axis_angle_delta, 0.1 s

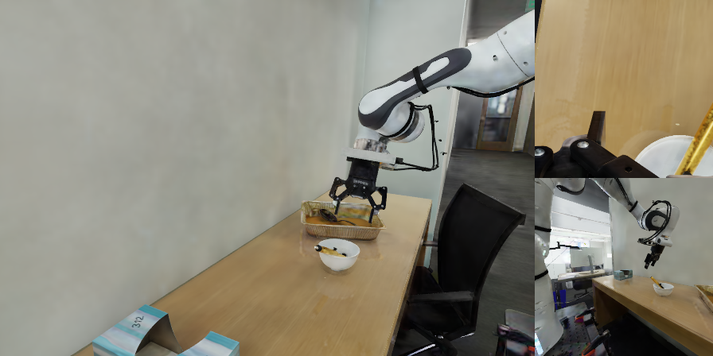R 579 -31 195, 1 45 -90, 98 17 9, 87. Camera 314 767 499, 55 -80 -23, -82 -57 1

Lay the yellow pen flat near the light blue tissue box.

position: 4.2 -2.5 -2.7; rotation: 0.09 0.31 -0.95 15.0
